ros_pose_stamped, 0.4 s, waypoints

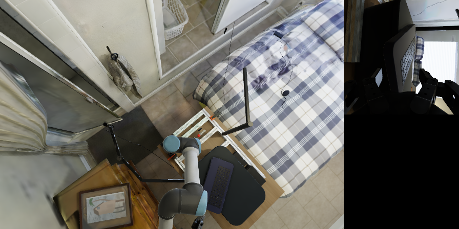R -512 150 245, 27 -91 -30, 8 -29 95, 65. Camera -54 38 1544, 17 -14 -97, -63 -77 0
pose: {position: {x: -0.5116, y: 0.1504, z: 0.2445}, orientation: {x: 0.798, y: 0.113, z: 0.089, w: 0.586}}
gripper: {position: 0.0650}

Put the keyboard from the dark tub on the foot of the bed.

pose: {position: {x: -0.5071, y: 0.1402, z: 0.2145}, orientation: {x: 0.754, y: 0.108, z: 0.096, w: 0.640}}
